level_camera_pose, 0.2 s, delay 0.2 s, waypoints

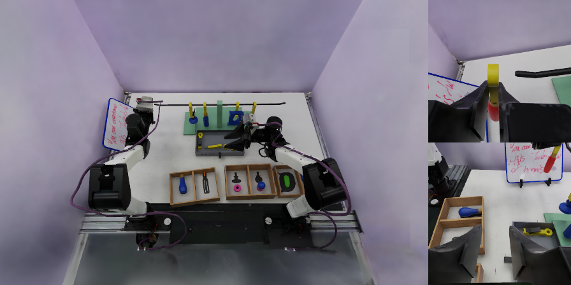R 46 727 445, -100 0 -4, -4 1 100, 37. L -316 722 631, -1 0 100, 97 23 1, 12. Camera 950, -1 86 52, 100 1 0
R511682361400500496496501600037 L421681408499500600597523501012

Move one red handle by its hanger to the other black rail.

R510681361400501497497502600036 L424679395509502600599513491000
